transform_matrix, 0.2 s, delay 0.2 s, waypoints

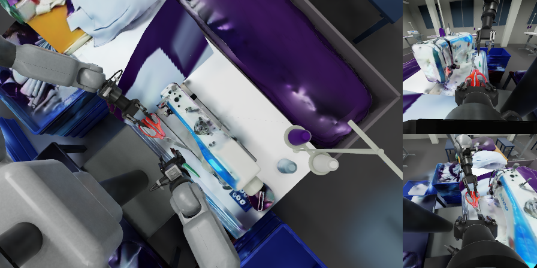R 279 -34 135, 5 53 -85, 99 -11 -1, 42. L 305 97 76, 13 -86 -50, -99 -15 0, 31. Camera 390 -113 1280, 3 4 -100, 73 -69 0
right matrix: 0.098 0.994 0.055 0.279 0.841 -0.112 0.530 -0.034 0.533 -0.006 -0.846 0.135; gripper: 0.042
left matrix: 0.074 -0.989 0.125 0.305 -0.492 -0.146 -0.858 0.097 0.867 0.002 -0.498 0.076; gripper: 0.031

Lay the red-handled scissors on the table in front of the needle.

right matrix: 0.063 0.997 0.039 0.283 0.845 -0.074 0.530 -0.006 0.531 -0.001 -0.847 0.131; gripper: 0.043
left matrix: 0.024 -0.999 0.043 0.303 -0.503 -0.049 -0.863 0.110 0.864 -0.001 -0.503 0.076; gripper: 0.000
